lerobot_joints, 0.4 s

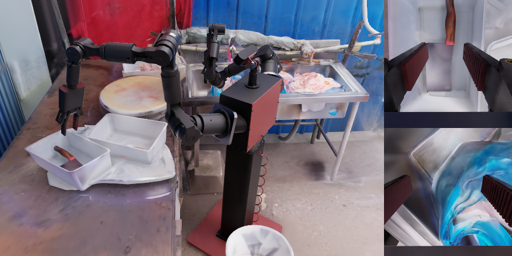R joints -26 101 157 -113 -64 131 -67, 443 -420 -30, -2 1 -100, 3 -100 -1, 86. L joints -104 68 -41 90 10 73 23, 420 689 196, 25 10 -96, 1 -99 -11, 48. Camera -680 1331 1002, 48 -67 -56, -81 -59 0
{"right_j1.pos": -26.5, "right_j2.pos": 100.5, "right_j3.pos": 157.0, "right_j4.pos": -112.6, "right_j5.pos": -63.6, "right_j6.pos": 131.3, "right_j7.pos": -66.7, "right_grip.pos": 100, "left_j1.pos": -103.6, "left_j2.pos": 67.5, "left_j3.pos": -40.8, "left_j4.pos": 90.2, "left_j5.pos": 9.5, "left_j6.pos": 72.7, "left_j7.pos": 22.6, "left_grip.pos": 56}

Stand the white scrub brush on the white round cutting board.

{"right_j1.pos": -26.2, "right_j2.pos": 100.1, "right_j3.pos": 157.1, "right_j4.pos": -112.5, "right_j5.pos": -63.5, "right_j6.pos": 131.3, "right_j7.pos": -66.9, "right_grip.pos": 99, "left_j1.pos": -104.9, "left_j2.pos": 68.9, "left_j3.pos": -41.2, "left_j4.pos": 86.5, "left_j5.pos": 9.4, "left_j6.pos": 77.7, "left_j7.pos": 22.9, "left_grip.pos": 57}
